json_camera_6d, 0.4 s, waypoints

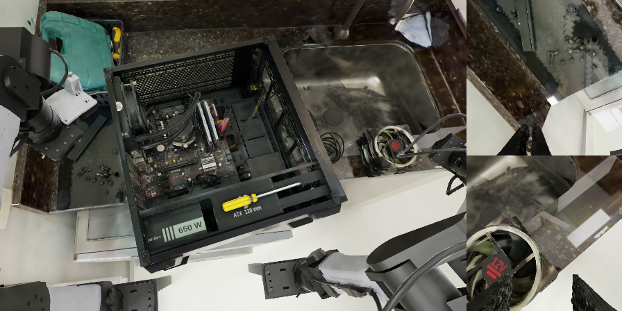R 501 -12 659, 27 -26 93, 83 55 -9, 43. L -343 -27 538, -33 22 92, 79 60 14, 6. Camera 739, 8 -36 -93
{"right": {"position": [0.501, -0.012, 0.659], "rotation": [0.489, -0.793, -0.364, 0.829, 0.552, -0.087], "gripper": 0.043}, "left": {"position": [-0.343, -0.027, 0.538], "rotation": [0.520, -0.769, 0.373, 0.786, 0.601, 0.143], "gripper": 0.006}}

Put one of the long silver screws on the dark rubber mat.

{"right": {"position": [0.501, -0.012, 0.659], "rotation": [0.488, -0.793, -0.365, 0.830, 0.551, -0.087], "gripper": 0.043}, "left": {"position": [-0.380, 0.050, 0.665], "rotation": [0.310, -0.827, 0.469, 0.943, 0.332, -0.037], "gripper": 0.003}}
